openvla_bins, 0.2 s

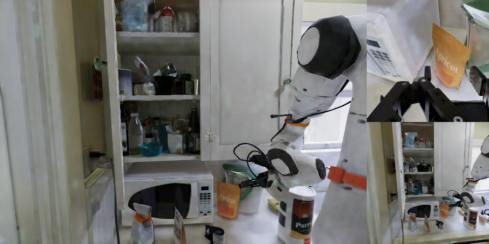R 292 301 835, -44 45 78, 89 10 45, 52. Camera 611, -1 -100 -10

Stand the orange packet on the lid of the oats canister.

128 128 128 128 128 128 158
